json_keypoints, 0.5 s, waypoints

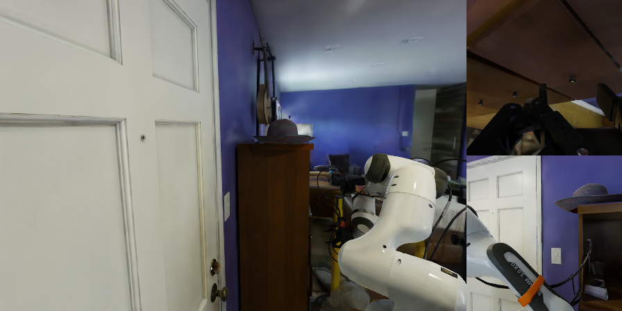R 663 211 -529, 34 80 -49, 61 21 76, 55. Camera -623 96 101, 87 47 -13, 47 -88 -3
{"arm": {"points": [622.1, 115.1, -470.0, 640.1, 203.3, -557.9, 686.3, 218.9, -500.3]}}

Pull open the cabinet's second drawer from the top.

{"arm": {"points": [716.7, 198.1, -538.4, 740.7, 291.6, -615.5, 777.2, 301.0, -570.4]}}
